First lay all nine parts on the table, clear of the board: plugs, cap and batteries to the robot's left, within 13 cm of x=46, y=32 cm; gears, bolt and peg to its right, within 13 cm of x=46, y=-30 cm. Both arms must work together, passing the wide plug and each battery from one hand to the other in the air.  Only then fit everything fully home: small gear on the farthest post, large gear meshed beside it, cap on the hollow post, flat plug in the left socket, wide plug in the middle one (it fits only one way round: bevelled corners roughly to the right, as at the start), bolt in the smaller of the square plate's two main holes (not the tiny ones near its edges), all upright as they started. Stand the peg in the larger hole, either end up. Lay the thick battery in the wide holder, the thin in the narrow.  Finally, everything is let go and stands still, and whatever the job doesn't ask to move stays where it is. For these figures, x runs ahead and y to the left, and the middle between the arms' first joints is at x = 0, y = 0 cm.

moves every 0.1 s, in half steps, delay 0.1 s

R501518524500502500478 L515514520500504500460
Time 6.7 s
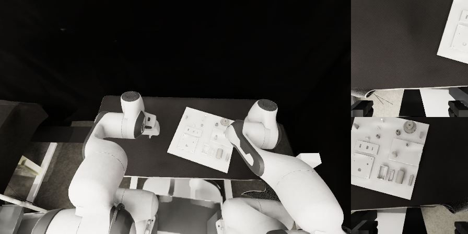C555 R585716363498600500599502490078e578630249 L459718370499600496600501493078e453629259

R502534549500504500479 L533526541500508500460
R503552571498506500494 L549540559500512500471
R503554565496506499509 L545540553496510499493
R502562573494508501500 L551546559494510499509
R501564581494510501500 L552550565494510497500
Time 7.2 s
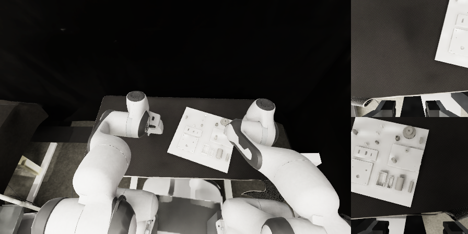C555 R586721370499600503599501489056e578627258 L464722377498600499599502488031e454627266

R502568589494510501500 L559552572494512497500
R500556575494510501500 L549544557494508497500
R500558577494510501500 L551546559494510497500
R497560580494510501500 L554546564494510497500
R498564587496510499500 L559550571497512496500
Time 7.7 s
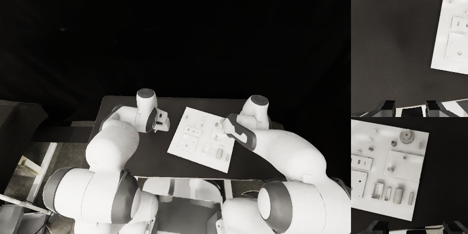C555 R587730382499600502599501484056e579623276 L471728386497600499598502481031e455624281

R498556572496508501500 L549542557496508497500
R498560574496508501500 L551548559496510497500
R500564579496510501500 L552550562496510497500
R500568587498510502500 L557552568496512497500
R499558570498510502500 L547544557496510497500
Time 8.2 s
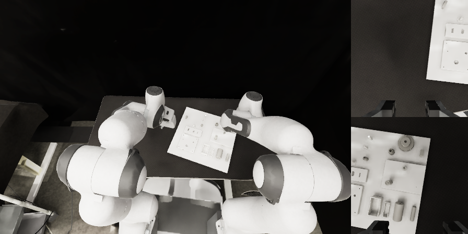C555 R587738394500600501598501481056e580624293 L480734396498600500597502475031e458624296

R500562575498510502500 L549548559496512497500
R500566577498510502500 L550550563496512497500
R501570585498510500500 L555554570498514500500
R499558570498508500500 L545546558498512500500
R498564574498508500500 L546550561498514500500
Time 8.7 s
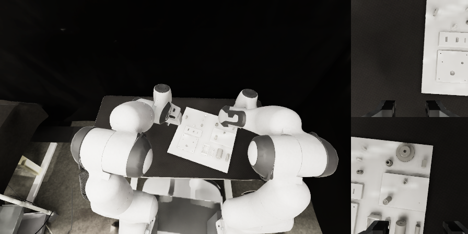C555 R588747406500600501597501477056e581628309 L489741406500600499595500470031e461626310

R500568579498510500500 L546554565498516502500
R501572585498510500500 L549556571498518502500
R501560571498508500500 L540548560500514502500
R500566573498508500500 L542552562500514502500
R500570577498508500500 L544554564500516502500
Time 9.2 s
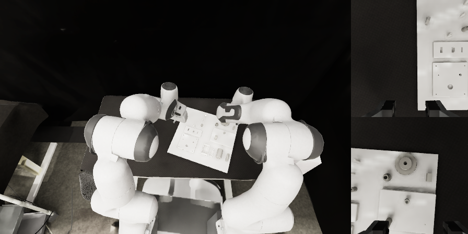C555 R589756417500600500596500473056e582635323 L496748415501600499593499464031e464631323

R499574583500510500500 L549556569499518504500
R499562568500508500500 L541548558499514504500
R499570570500508500500 L544552562500514502500
R498574572500508500500 L546556565500514502500
R497580580500510500500 L549558571500516502500
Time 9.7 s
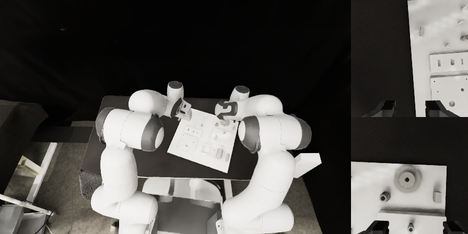C555 R589766428500600500595500470056e583643334 L504755424501600499591499458031e467637334

R497566566500508500500 L541550558500514502500
R497568554500508500500 L542554562500516502500
R495566540500506500500 L546558565499516504500
R496568532500506500500 L551562571501518504500
R495552524 L539550556499514504500
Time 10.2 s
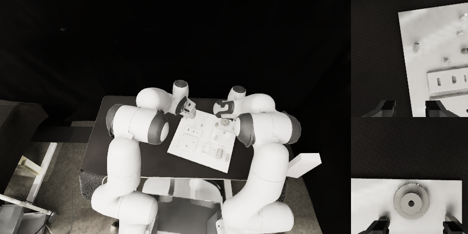C555 R590776436500600500595500467056e583652343 L512762434501600500588499452031e471646343

R496538518 L539556556499514504500
R496522514 L535554553497514504500
R494514511 L534552551497514504500
R495510509 L532548549497514504500
R495510507 L527542540497512504500
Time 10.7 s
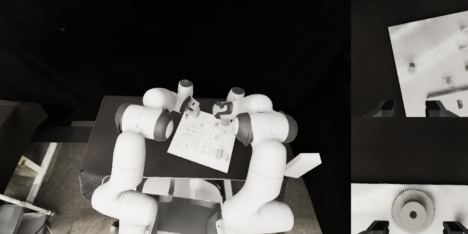C555 R590779437500600500594500467056e584655346 L519770442502600501585499447031e474655351

R495512505 L518540531497510504500
R497512506 L511538522499508506500
R499510504 L506536515499508506500
R504504503 L505534511499508506500
R504500501 L505532511499506504500
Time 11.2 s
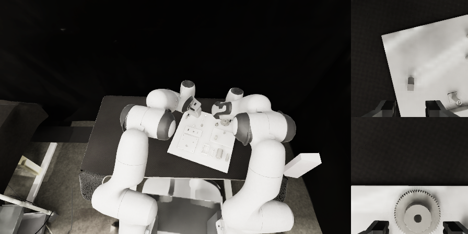C555 R589781438500600500594500466056e583656347 L521775446502600500583499445031e476661355

R504496501 L504530513499506504500
R502496498 L504530513499506504500
R500496498 L504526513499506504500
R499496496 L503522510499506504500
R499496496 L501518508499506504500
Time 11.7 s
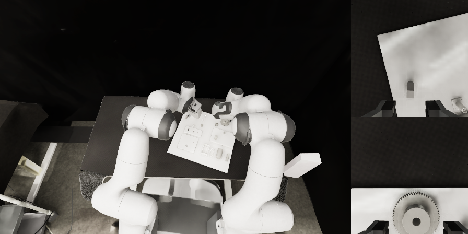C555 R589781438500600500594500465056e583656347 L522778446502600500583498444031e477663356

R499496496 L501514506499506504500
R501496496 L499512506499506504500
R501496496 L499512506499506504500
R501496496 L499512504
R501498496 L500510502
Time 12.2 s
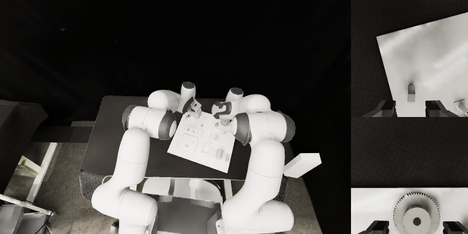C555 R589781438500600500594500465056e583656347 L522779447501600500582499443031e477664357

R501498496 L500506502
R501498496 L500500500
R501498496
R501498496 L500496500
R501498496 L500496498
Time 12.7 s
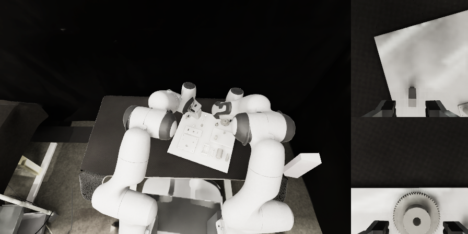C555 R589781438500600500594500465056e583656347 L522780448500600500581500442031e477666358

R501498496
R501498496
R501498496
R500496498
R500496498
R500496498
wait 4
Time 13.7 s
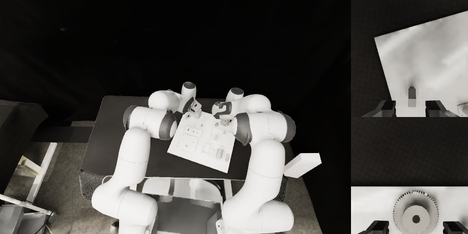C555 R589780438500600500594500466056e583656346 L522780447500600499581500442031e477666357

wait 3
R500510502 L498506498
R502516502 L500512498500502500500
R502522502 L501518496
R503526504 L502524498502504500500
R503528506 L502524500
R503528508 L504526503
R503530510 L503528506
R500530512 L503526508
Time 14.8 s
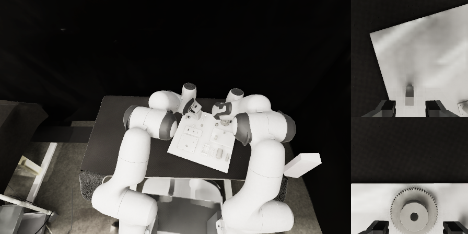C555 R589781437500600499594500466056e583656347 L522781446499600499581500441031e477666358

R500530514 L503526508
R502528514 L503522510
R502524514 L503520510
R502522514 L503518510
R502522514 L502518512
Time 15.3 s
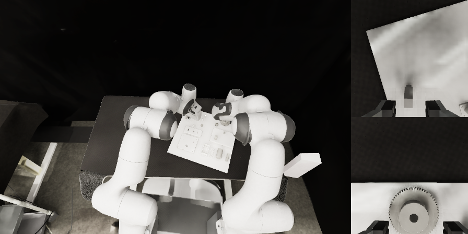C555 R589782436500600499594500466056e583657347 L522782446499600499581500441031e478667358

R502522514 L501516510
R500520514 L501512508
R500516514 L501506506
R500508512 L501500506
R501502510 L503496506
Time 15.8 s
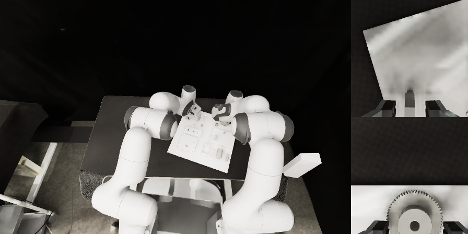C555 R589785437500600500594500466056e583658348 L522785447500600500580500440031e478668359

R501498506 L501496504
R500496502
R500496498
R501496496
R499498494
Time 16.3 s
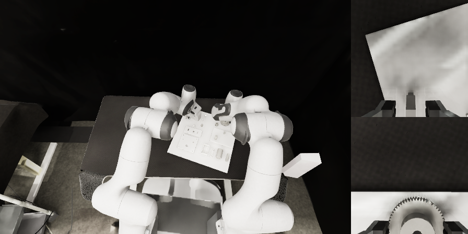C555 R590785439500600501594500465056e583659349 L522785447500600501580500440031e478668359

R499498494
R499498494
R499498494
R499498494
R499498494
R499498496
R499496496
R499496496
R498496498
R498496498
R498496498
R498496498500500500460 L500498500500500500468
R498496498500500500460 L500498500500500500468
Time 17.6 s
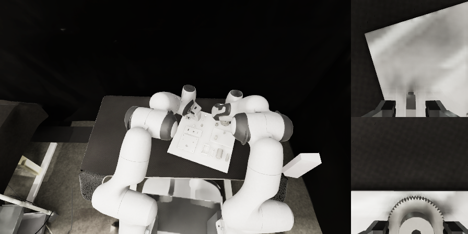C555 R589786439500600500594500466043e583659349 L522785447500600500580500440018e478668359

R498496498500500500460 L500498500500500500482
R500496498500500500468 L500498500500500500491
R500496498500500500468 L500500500500500500491
R500496498500500500468 L500500500500500500491
hold
hold
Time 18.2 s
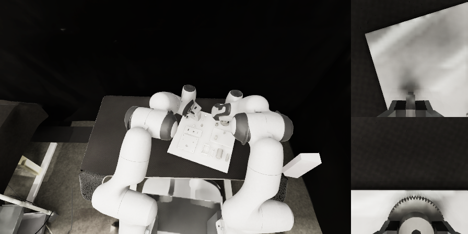C555 R589785438500600500594500466033e583659349 L522784447500600500580500440009e478668359

hold
hold
R502480500 L500476500
R502458502 L498450498
R510448487 L474444484500496500491
R516442470 L448440469500492500491
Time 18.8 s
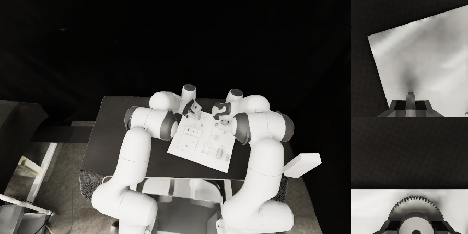C555 R590782438500600500594500465033e583657347 L522782448500600501580501441009e477666358

R525446453 L422446453498490500491
R520462456 L426462450498490498491
R526476445 L419472443498488498491
R529486435 L417480440501488496491
R536492426 L412484436501486496491
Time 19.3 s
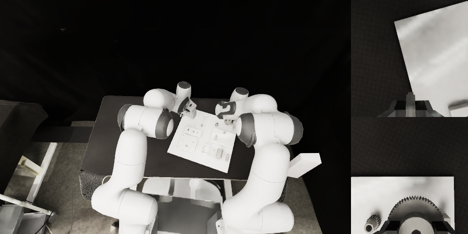C555 R594774430499600499594500466033e585649340 L510776444498600500583502444009e473658354

R532494440502498498490 L425486441501488494491
R535494438 L423484439501486494491
R535494436 L421484439501486494491
R538494430506498499490 L416486436503486494491
R534494444506498499490 L429486444503486492491
